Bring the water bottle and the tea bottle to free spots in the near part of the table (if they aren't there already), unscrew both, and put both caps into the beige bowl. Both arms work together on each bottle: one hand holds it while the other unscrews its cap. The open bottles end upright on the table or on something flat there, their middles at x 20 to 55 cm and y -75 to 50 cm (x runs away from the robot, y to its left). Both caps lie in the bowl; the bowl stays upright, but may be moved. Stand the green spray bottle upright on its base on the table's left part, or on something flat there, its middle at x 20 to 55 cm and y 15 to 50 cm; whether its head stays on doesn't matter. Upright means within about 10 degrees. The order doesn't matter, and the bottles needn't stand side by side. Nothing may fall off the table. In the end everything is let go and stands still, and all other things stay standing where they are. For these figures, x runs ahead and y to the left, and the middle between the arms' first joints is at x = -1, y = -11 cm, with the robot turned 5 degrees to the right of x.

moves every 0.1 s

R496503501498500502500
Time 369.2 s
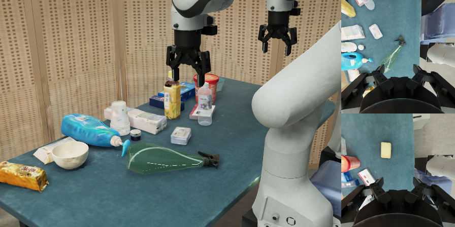C523 R600592615504600499572497431085e684506536 L514592526502600499574498433085e598505445

R491505502496500504500
R479513505491500509500
R467521508486500513500
R453532512480500518500
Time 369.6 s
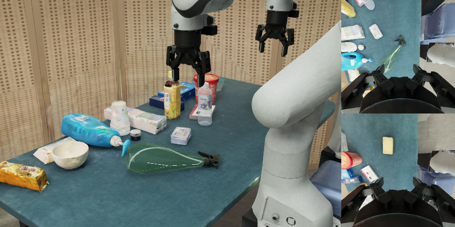C523 R595593616493600493572500431085e683504539 L514592526502600499574498433085e598505445

R443540515476500520500
R438543518474500521500
R437544521474500521500
R438543523476500520500
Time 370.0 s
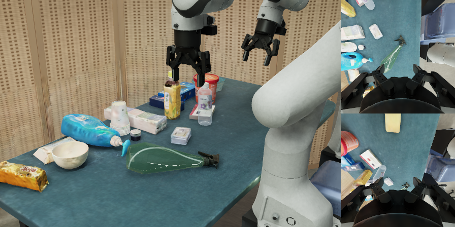C523 R579603618469590468572500430085e672499556 L514592526502600499574498433085e598505445

R441541524478500519500
R443539523480499518500
R445537521481499517500
R448535519481498517500
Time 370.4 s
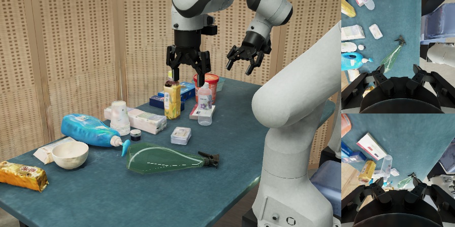C523 R564612623451573452571501429085e652499573 L514592526502600499574498433085e598505445

R449533518481498517500
R453532518482498516500
R456531518483499516500
R465526517486499513500
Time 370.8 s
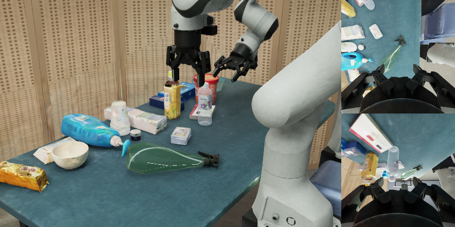C523 R551620626441554440571500430085e633505586 L514592526502600499574498433085e598505445

R473521514489499510500
R483513510493499507500
R488506506496499505500
R493501504498500503500
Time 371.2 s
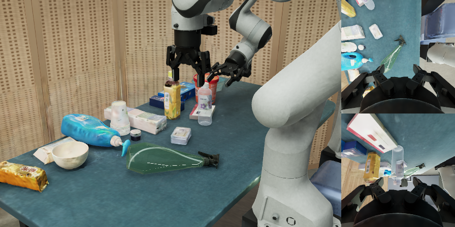C523 R546625629439548437571499430085e625511592 L514592526502600499574498433085e598505445

R495498502499500503500
R496498501498500503500
R497499500498500502500
R498500501
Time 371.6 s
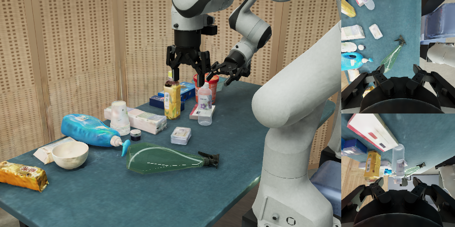C523 R546624629438546437571499430085e625512593 L514592526502600499574498433085e598505445

R498502501
R499503501
R499503501
R499503500
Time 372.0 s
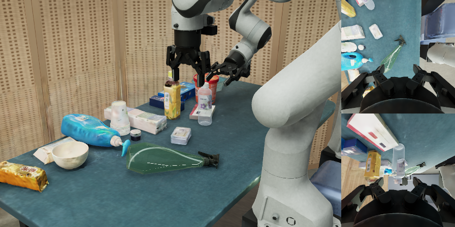C523 R545624629438545436571499430085e625512593 L514592526502600499574498433085e598505445

hold
hold
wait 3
R498504497
R495509494
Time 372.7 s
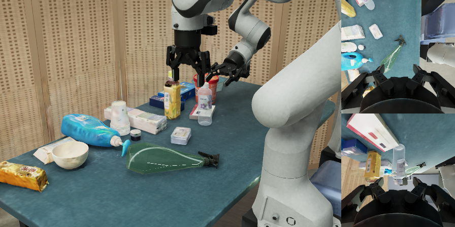C523 R545625629438545436572499430085e624513594 L514592526502600499574498433085e598505445

R490519488
R486528483
R484533481
R484535481
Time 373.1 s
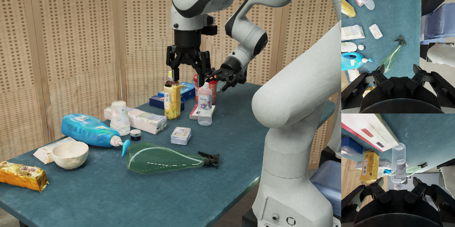C523 R541630625437543435572499430085e621515595 L514592526502600499574498433085e598505445

R484534481
R483532482503500498500
R484528485503500498500
R485526487503500498500
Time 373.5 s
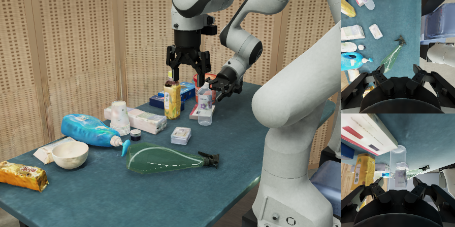C523 R536638619438543435572499431085e616518596 L514592526502600499574498433085e598505445

R488520491503501498500
R491516495503501499500
R495511498503501499500
R497508501503500498500
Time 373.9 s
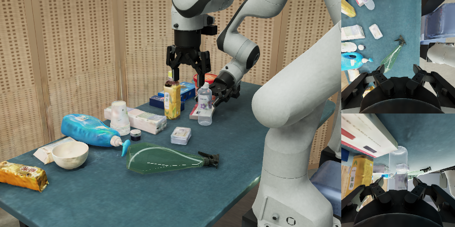C523 R534641616437542435572499430085e614520596 L514592526502600499574498433085e598505445

R499506502503500498500
R499505502503500498500
R499505501503500498500
R500505501503500498500
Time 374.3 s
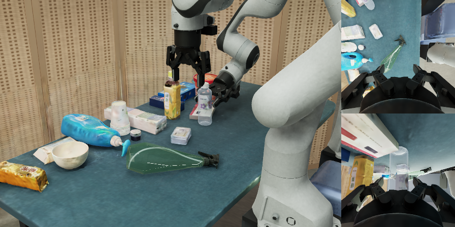C523 R534642617437543435572500430085e614520596 L514592526502600499574498433085e598505445

R500505500503500498500
R500503499
R500502499
hold
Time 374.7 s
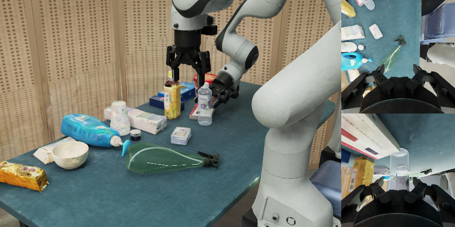C523 R533643617438545436572500430085e613520595 L514592526502600499574498433085e598505445

hold
R502499501
R502499501
R502499500
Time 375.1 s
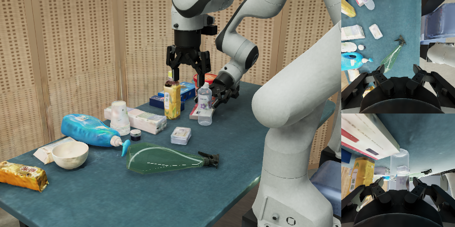C523 R533643617438546436572500430085e613520595 L514592526502600499574498433085e598505445

R501499499
R501499498
R501499498
R501499498
R501499499
R501499499
R501499499
R501499499
R501499499
R501499499
hold
R501498499499500500460
R501498499499500500460
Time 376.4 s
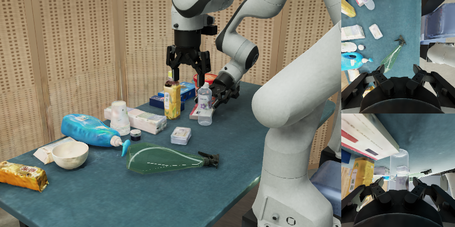C523 R533643617438546436572500430078e613520595 L514592526502600499574498433085e598505445

R500498500499500500460
R500498500499500500460
R500498500499500500460
R500498500500500500460
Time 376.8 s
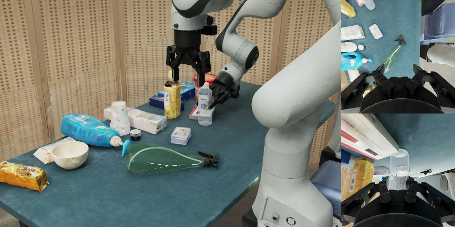C523 R533643617438546436572500430053e613520595 L514592526502600499574498433085e598505445

R500498500500500500460
R500498500500500500460
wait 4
R501493499 L503501505
R501487498 L506503509
R505478492 L514506522
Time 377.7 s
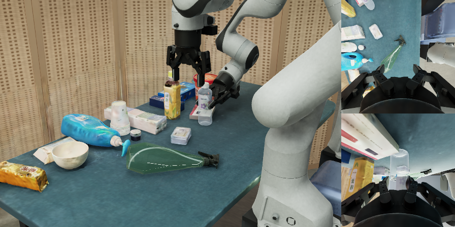C523 R534643617438546436572500430052e614520595 L514592526502600499573498432085e598505446

R509469487 L522510534
R520472472 L532516548500499500492
R529477459 L538521557500499499492
R538486447 L542525564499499499489
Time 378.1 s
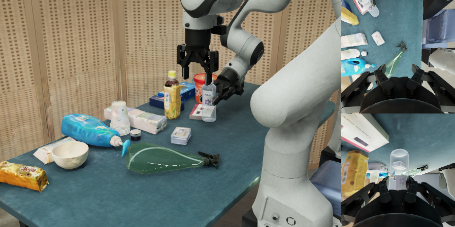C523 R538637610438544435572499430052e619514591 L522594538500600500573500432077e596504448

R542493442 L544526566
R540498445 L544526568499499498492
R535500450503501501490 L543524570499499498495
R525502462503502502490 L543523571500498498492
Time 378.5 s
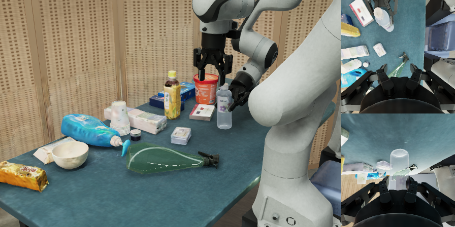C523 R550637595440545433573496432052e626508585 L534599554498600500573501431068e592501454

R518504472503503503490 L543523572499498497495
R509508484504503503490 L543523571499498497492
R502512493504502502490 L542524570499498497500
R497514499504502502490 L538522564499498497493
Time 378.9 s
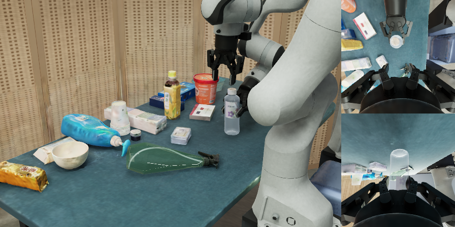C523 R556639587439544434573497431052e628506583 L548605575499600501573502432060e583498469

R494515502503502502490 L533521557
R493514503503502502490 L523517544
R493515503503501501490 L516513533
R493513503503501501490 L508509521
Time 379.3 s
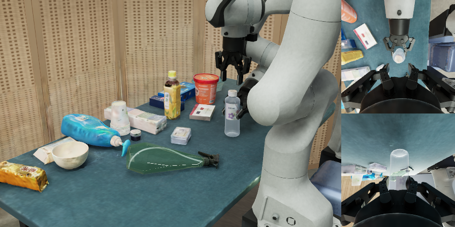C523 R556641586439544434572497431052e628507583 L555609587501600501574500432057e577498479

R492511504503501501490 L503506512
R491509504503501501490 L501504507
R491509505503501501490 L500504505
R491509505503501501490 L500504504
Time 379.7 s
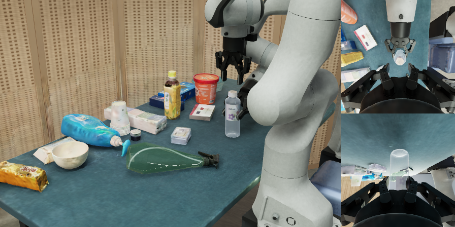C523 R556641586439545435572497431052e627507584 L556610588501600500574499432057e576498481

R491508505503501502490 L500504504
R492508504 L501504504
R494506503 L502503504
R496504503 L501503503
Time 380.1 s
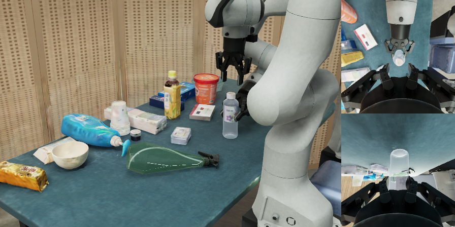C523 R555643587438545436572500430052e626508584 L556610589500600500574500433057e575498482

R498502502
R500501502
hold
L499498499
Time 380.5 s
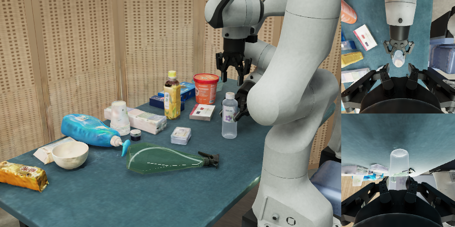C523 R554643587438545436572500430052e625508584 L556611590500600499574499433057e575498483

L499498499
L499498498
L499499498
L499499498
L500499498
L500499498
L501499498
L500499498
L500499498
L500499498
L500499498
L500499498
L500503498
L499506497
L499515496
L498524496
L498530497
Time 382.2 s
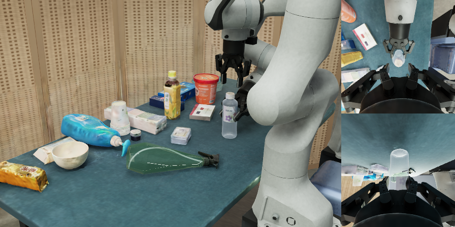C523 R554643587438545436572500430052e625508584 L556613589500600500574500433057e575498483

L499533499
L499532501
L500529503
L500524504
